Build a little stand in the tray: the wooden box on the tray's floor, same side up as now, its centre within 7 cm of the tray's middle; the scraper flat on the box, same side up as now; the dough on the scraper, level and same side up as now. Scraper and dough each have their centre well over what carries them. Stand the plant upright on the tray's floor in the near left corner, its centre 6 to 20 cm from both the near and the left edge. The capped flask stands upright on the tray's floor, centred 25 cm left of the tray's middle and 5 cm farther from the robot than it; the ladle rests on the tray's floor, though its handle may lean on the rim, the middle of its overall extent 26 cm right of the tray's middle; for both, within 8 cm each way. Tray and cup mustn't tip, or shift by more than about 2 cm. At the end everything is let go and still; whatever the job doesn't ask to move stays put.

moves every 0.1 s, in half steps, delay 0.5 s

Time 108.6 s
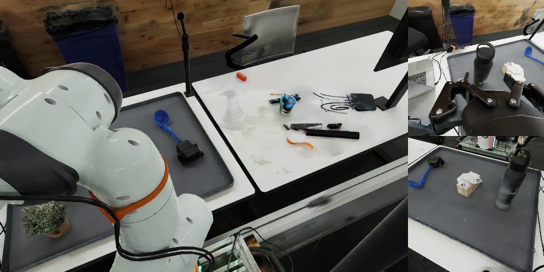C548 R350661382497556583600500503087e453563311

R502506500
hold
hold
hold
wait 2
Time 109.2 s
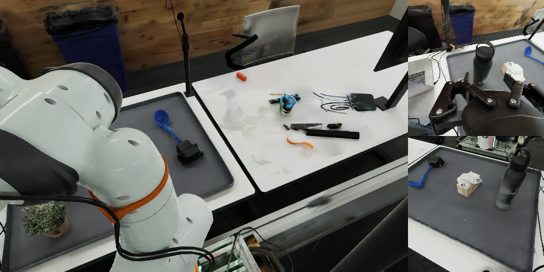C548 R351662381497556583600500503087e453563311

hold
hold
hold
hold
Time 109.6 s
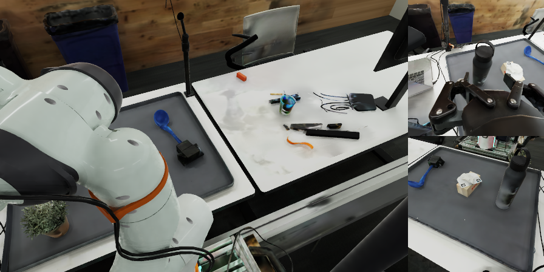C548 R351662382498557582600499503087e453563311

hold
hold
hold
hold
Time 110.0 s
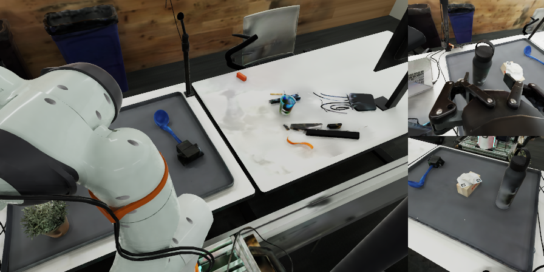C548 R351662382498557582600499503087e453563311

hold
hold
hold
hold
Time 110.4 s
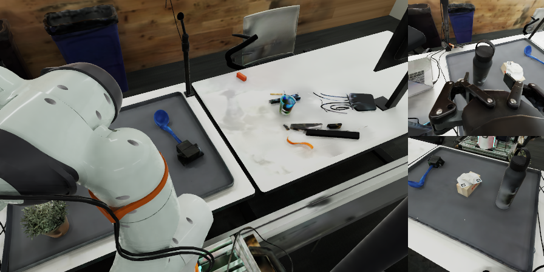C548 R351663381498557582600499503087e453563311

done
